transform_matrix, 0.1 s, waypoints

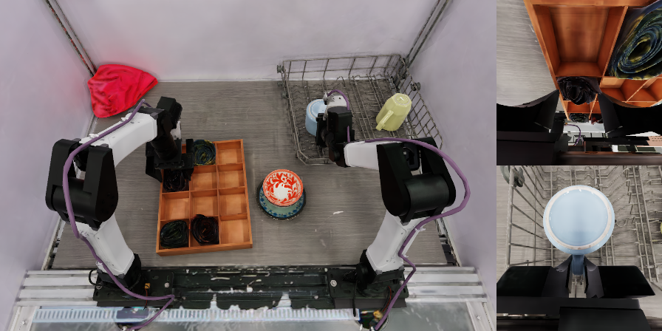R 461 -244 55, 83 1 -56, 1 -100 0, 15. L 305 224 63, 6 1 -100, 9 -100 0, 80. Camera -114 -8 855, 50 1 -87, -1 -100 -2
right matrix: 0.560 0.009 0.828 0.461 0.007 -1.000 0.006 -0.244 0.828 0.003 -0.560 0.055; gripper: 0.015
left matrix: 0.994 0.088 0.059 0.305 0.088 -0.996 0.006 0.224 0.060 -0.001 -0.998 0.063; gripper: 0.080

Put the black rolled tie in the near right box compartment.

right matrix: 0.570 0.011 0.822 0.460 0.005 -1.000 0.011 -0.244 0.822 -0.002 -0.570 0.053; gripper: 0.000
left matrix: 0.995 0.089 0.052 0.305 0.089 -0.996 0.009 0.224 0.052 -0.004 -0.999 0.060
